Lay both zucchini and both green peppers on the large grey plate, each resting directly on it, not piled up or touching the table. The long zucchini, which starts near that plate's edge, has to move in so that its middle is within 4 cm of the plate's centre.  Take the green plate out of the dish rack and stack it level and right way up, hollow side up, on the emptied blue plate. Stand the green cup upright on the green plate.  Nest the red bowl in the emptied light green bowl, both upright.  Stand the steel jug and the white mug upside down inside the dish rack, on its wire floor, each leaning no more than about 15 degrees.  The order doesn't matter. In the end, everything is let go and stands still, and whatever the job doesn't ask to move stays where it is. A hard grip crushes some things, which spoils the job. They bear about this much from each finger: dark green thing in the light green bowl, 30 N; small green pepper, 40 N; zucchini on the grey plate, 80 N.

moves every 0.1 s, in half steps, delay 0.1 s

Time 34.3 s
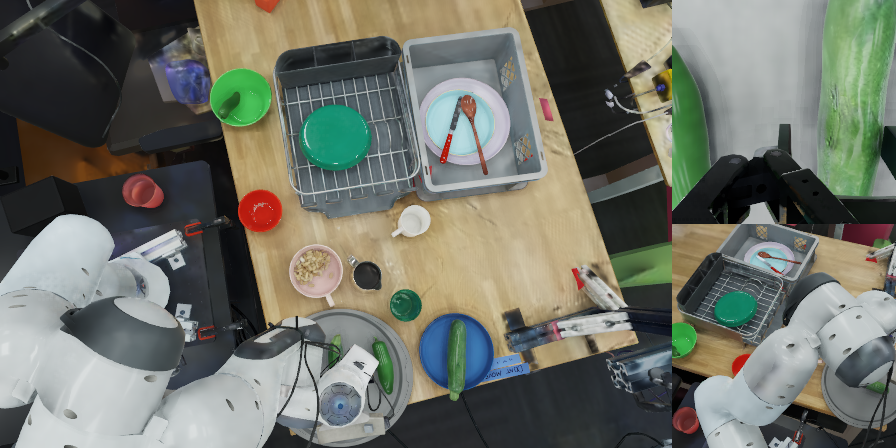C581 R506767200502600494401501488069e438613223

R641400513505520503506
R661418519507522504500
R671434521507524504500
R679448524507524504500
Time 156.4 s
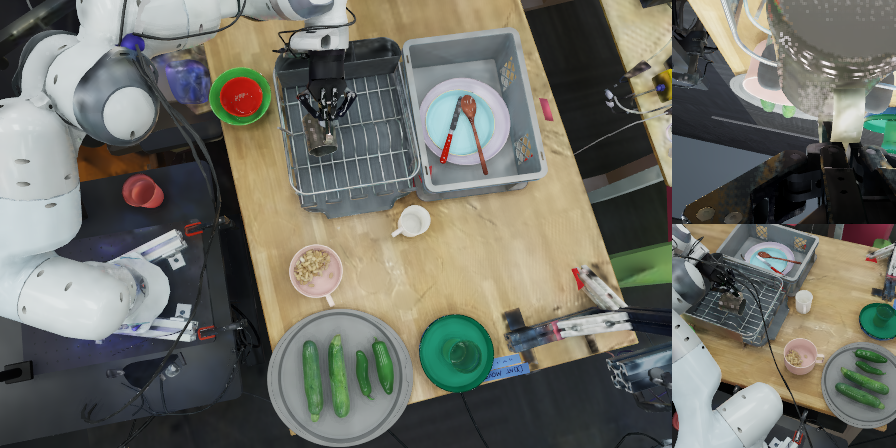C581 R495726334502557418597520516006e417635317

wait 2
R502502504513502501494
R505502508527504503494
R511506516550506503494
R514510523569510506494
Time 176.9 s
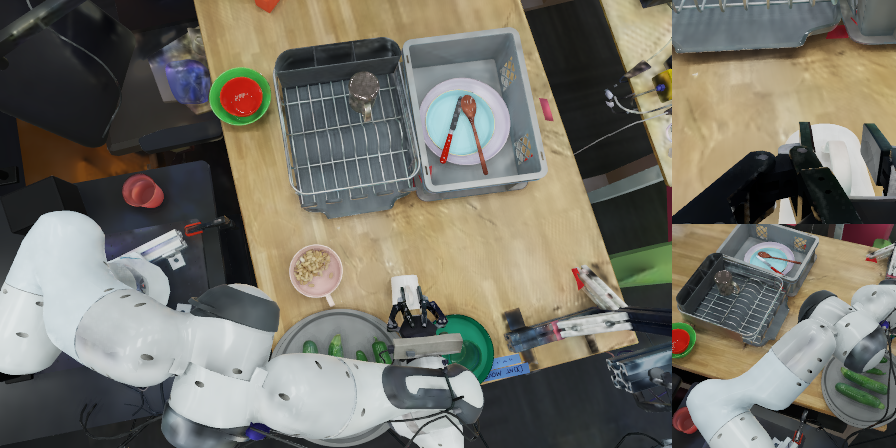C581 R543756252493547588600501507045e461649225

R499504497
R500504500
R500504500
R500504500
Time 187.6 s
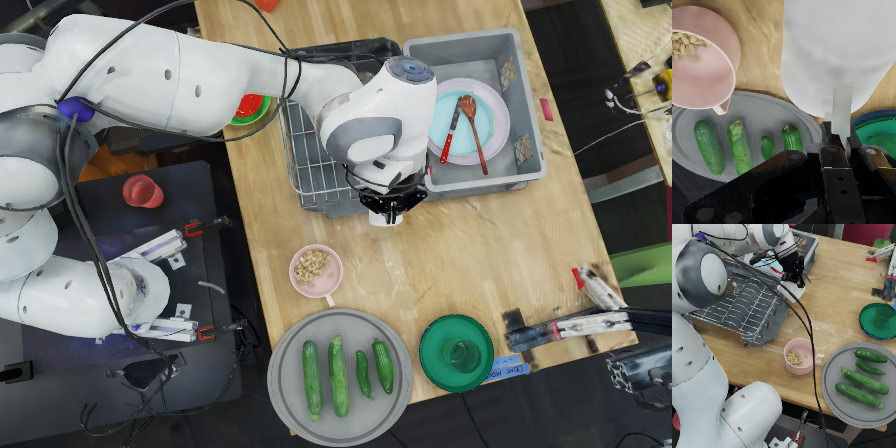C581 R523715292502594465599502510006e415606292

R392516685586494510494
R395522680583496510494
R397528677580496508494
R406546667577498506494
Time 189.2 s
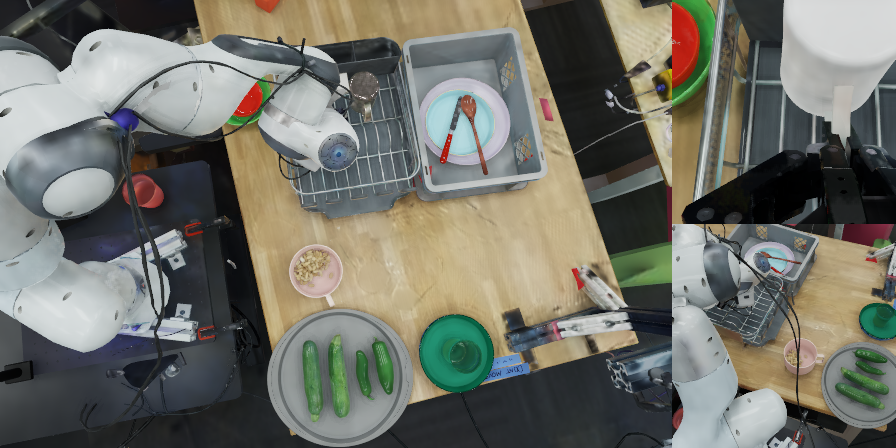C581 R488745358487581557598501519006e420609293

R512526489498508496494
R510544488497506498494
R506556490
R504560493
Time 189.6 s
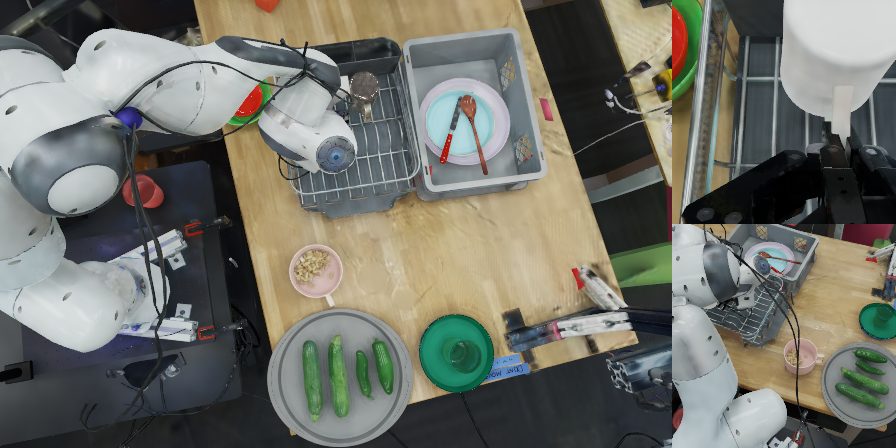C581 R489749356490582557599500517006e421611294

R506560499
R506548502
R508538503
R508528503
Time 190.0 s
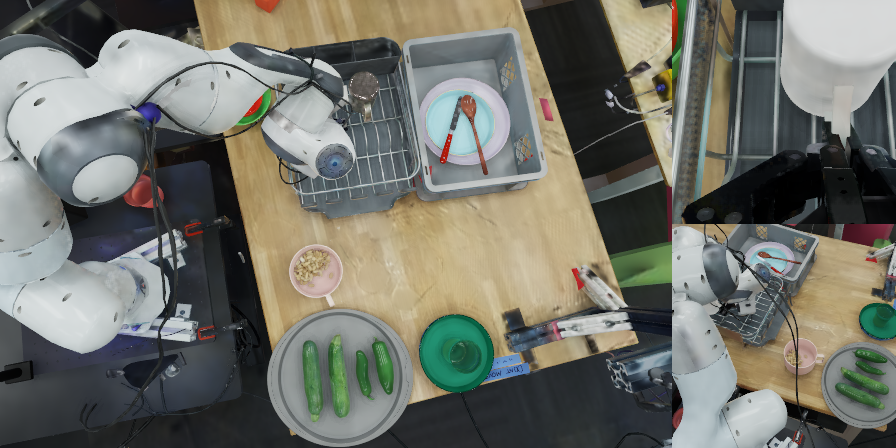C581 R489757356490582556599501516006e423615298

R508522503
R506514502
R506508502
R506504502
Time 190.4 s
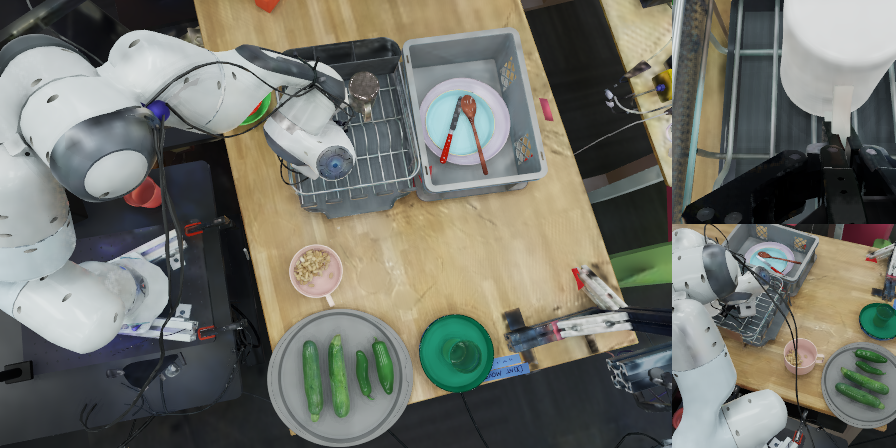C581 R489760356490582556599501516006e424616299

R506500502
R504500500501502498522
R506502499500502500522
R504502498500502500521
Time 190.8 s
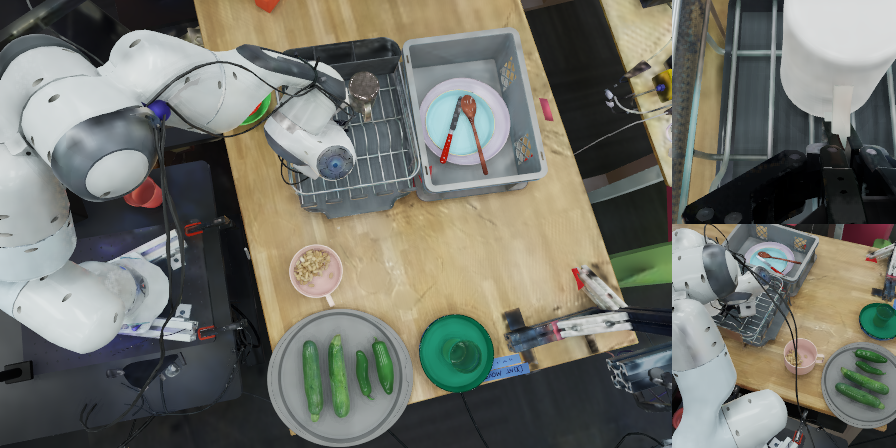C581 R489759356490582557599501516015e424617299

R501502498498500499512
hold
hold
hold
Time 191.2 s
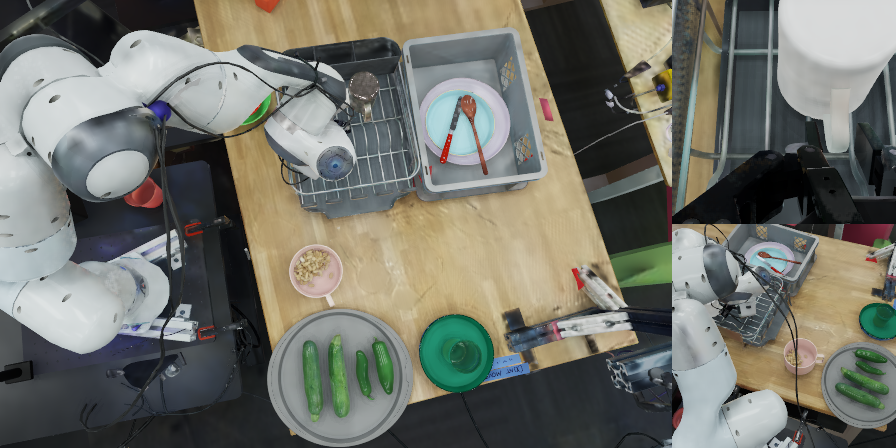C581 R490759356491582557599500516028e424617299

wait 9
R501478491
R502454482
R497412467500500500540
R488372455501500503540
R466342445500502504540
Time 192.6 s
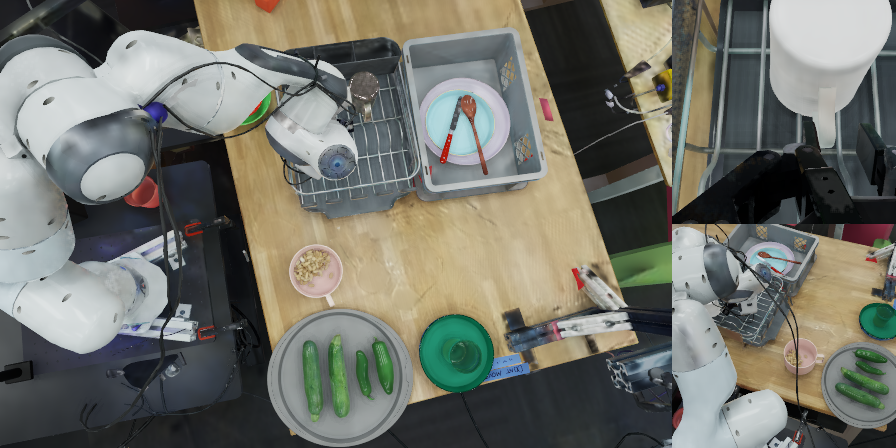C581 R493753354492583556599498517039e422612295

R442326442501502506540
R422332443503502507539
R413342443502504508530
R419376449502504508520
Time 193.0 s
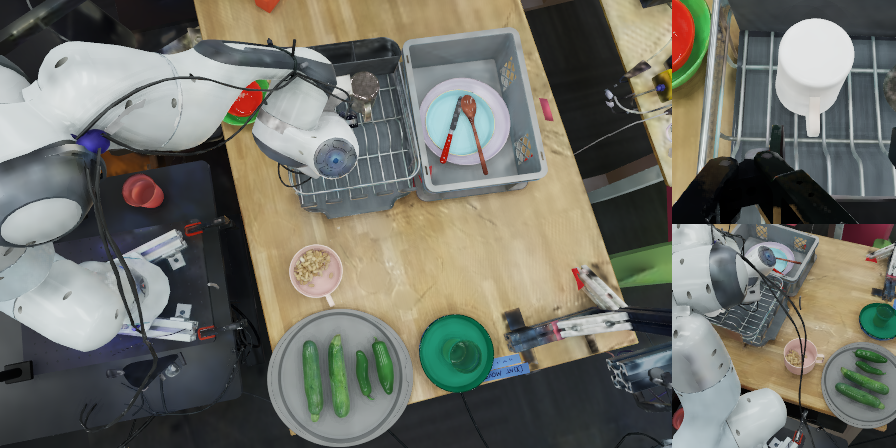C581 R490730349493583556598497517077e414600282

R429406455502504508511
R444444465500502507500
R458474473500502507500
R468492480498502506500
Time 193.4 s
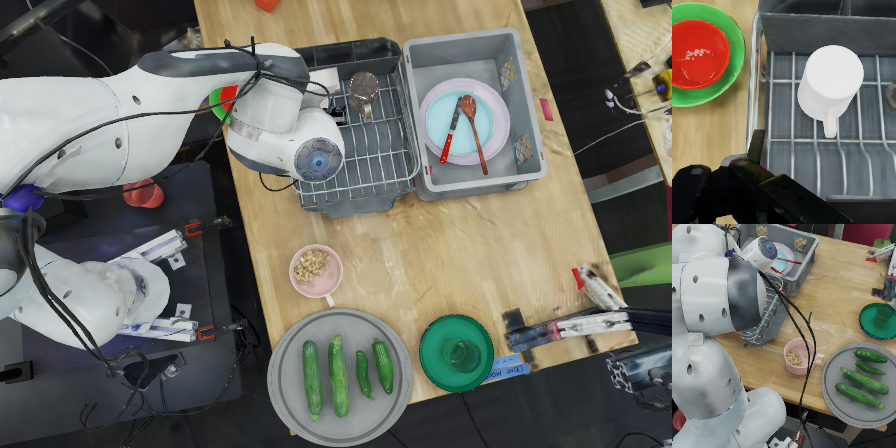C581 R484719345492581558599497517088e407593270

R473498483497502505500
R476498485497502505500
R478496486497502505500
R483494489
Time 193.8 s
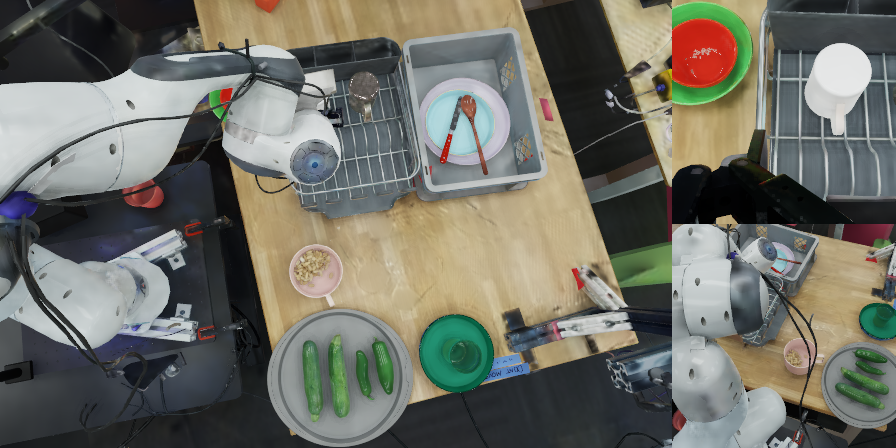C581 R482719344492582556599499516088e406593268

R489492491
R494494494
R497496498
hold
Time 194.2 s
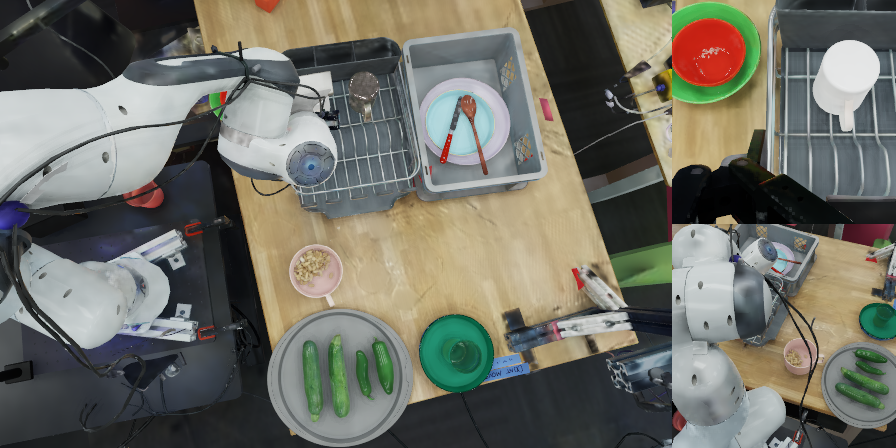C581 R481718343491582556599500516088e405592266

hold
R502504501
R503504502
R504504500
R504504500
R504504500
R504504500
R504504500
R504504500
R503504502
R503502502
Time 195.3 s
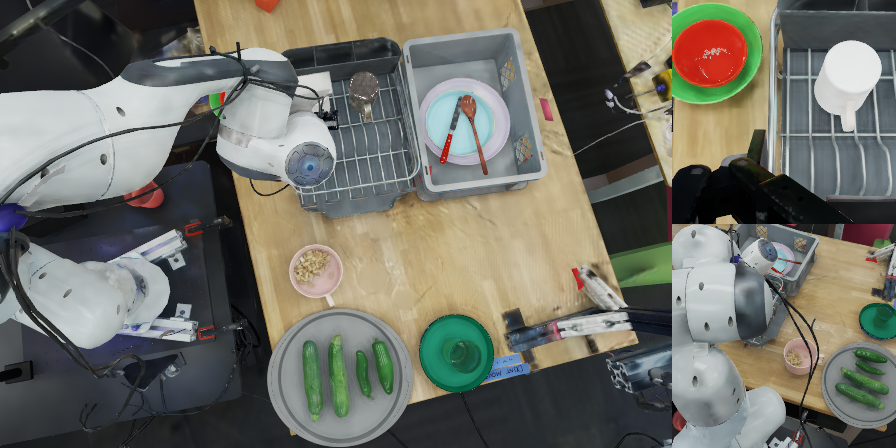C581 R481718343491582556599500516088e405592266

hold
R503500502
R503498502
R503498502
R503498502
hold
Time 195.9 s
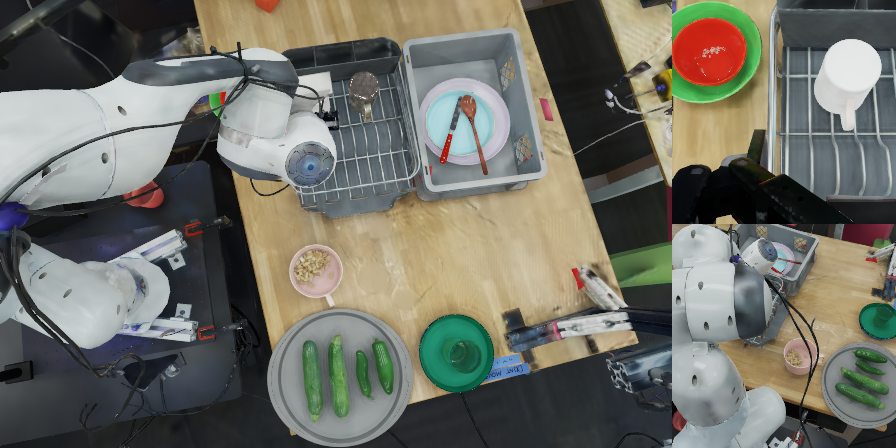C581 R481719343491582556599500516088e405592266

hold
hold
hold
hold
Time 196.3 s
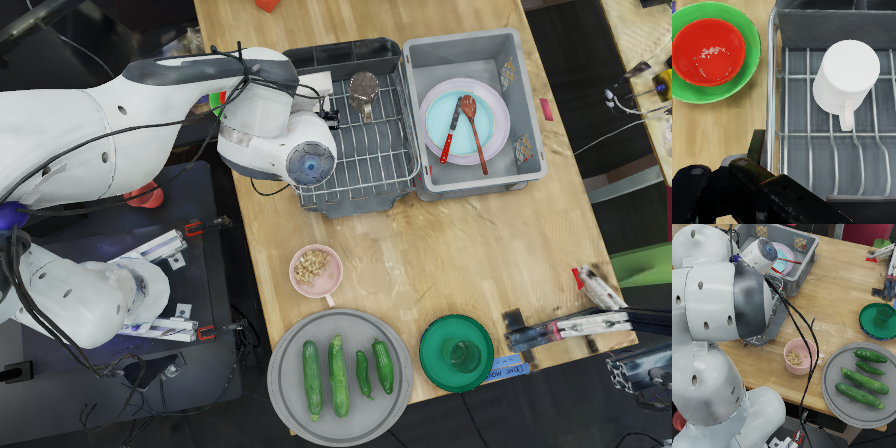C581 R481718343491582556599500516088e405592266

done
